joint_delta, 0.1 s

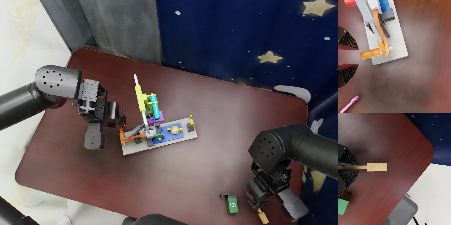R joints -127 -31 147 -111 39 -64 19, 248 -254 61, -34 -17 -93, -65 75 10, 6. L joints -115 69 -123 -108 -14 -37 -59, 388 264 87, 7 -14 -99, -21 96 -15, 25. Camera 148 14 969, 35 9 -93, 26 -97 0

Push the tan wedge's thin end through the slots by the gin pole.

R483542536640350472472494 L484501542565362346647506
